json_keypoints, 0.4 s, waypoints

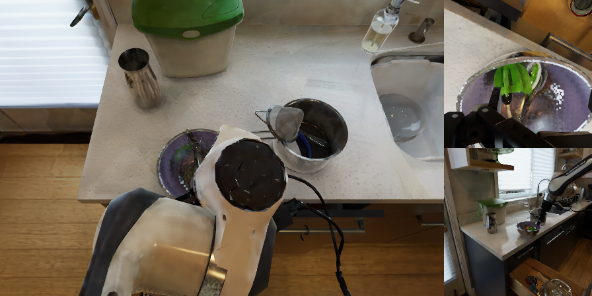R 570 3 117, 28 15 -95, -45 89 1, 87. Camera 377 -19 684, 46 -1 -89, -1 -100 0
{"arm": {"points": [536.2, -15.2, 230.5, 594.5, -45.1, 116.5, 545.9, 50.7, 117.1]}}

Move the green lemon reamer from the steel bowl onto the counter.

{"arm": {"points": [549.9, -20.6, 231.5, 612.1, -48.2, 119.0, 560.7, 46.2, 118.7]}}
